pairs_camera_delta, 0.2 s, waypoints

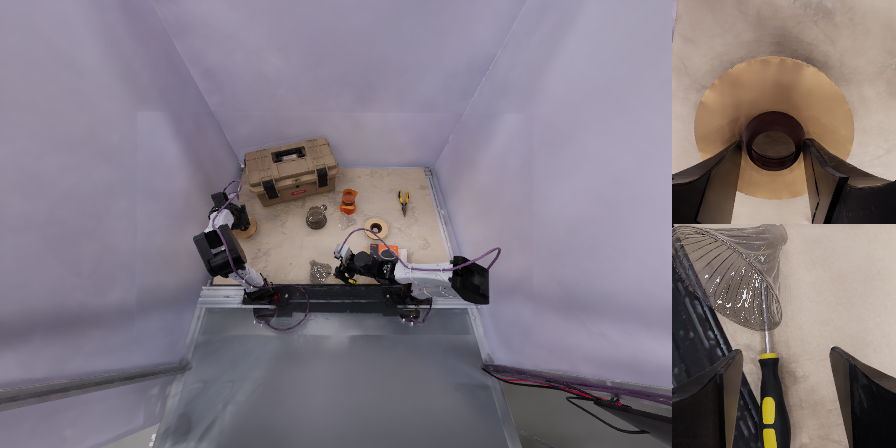R 10 186 907, -79 -5 61, 42 -76 49, 65. L -454 5 1021, -16 2 99, 95 -28 16, 44. Camera 961, 1 -48 -88

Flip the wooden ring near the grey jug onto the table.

R: position x=-2 y=+2 z=-3 rotation rx=+0.3 ry=-1.0 rz=-0.1 grip=+1 | L: position x=+1 y=+21 z=+13 rotation rx=-2.5 ry=+0.2 rz=-0.7 grip=-44
